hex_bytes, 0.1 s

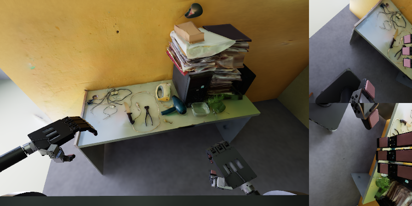R 286 753 254, -78 55 29, 43 14 89, 48, tips -26 91 161, -30 138 166, -36 162 144, -32 181 117. L -390 682 310, 84 52 -16, 10 -44 -89, 110, tips -33 -92 163, 36 -210 207, 30 -236 182, 31 -255 151. Base. Camera 1102, 0 75 67, 100 0 0

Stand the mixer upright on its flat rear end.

7E38088138008008009968008008008008008008008008008008008007E57EC80880B7EC80D18C800800800800800800800800800800800800800800800
